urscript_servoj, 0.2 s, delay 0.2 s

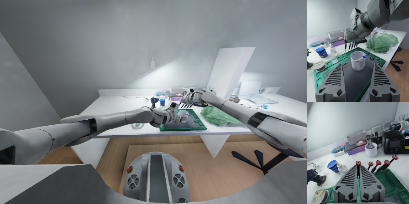R joints -38 -47 -50 -82 94 -22 -37, 553 -283 128, 83 0 -56, -17 -95 -25, 7. L joints 32 30 78 -111 -76 28 39, 317 -196 127, 64 -58 -50, -67 -74 0, 117. Base. Camera -236 28 577, 87 -1 -50, -2 -100 0
servoj([-0.6575, -0.8211, -0.8701, -1.4337, 1.6467, -0.3856, -0.6435]) # right
rq_move(241) # right
servoj([0.5508, 0.5161, 1.3662, -1.9317, -1.3201, 0.4858, 0.6874]) # left
rq_move(6) # left
set_base([0.000, 0.000, 0.0000])

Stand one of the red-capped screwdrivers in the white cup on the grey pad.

servoj([-0.6155, -0.9415, -0.8291, -1.6305, 1.7499, -0.5569, -0.7463]) # right
rq_move(255) # right
rq_move(3) # left
set_base([0.000, 0.000, 0.0003])
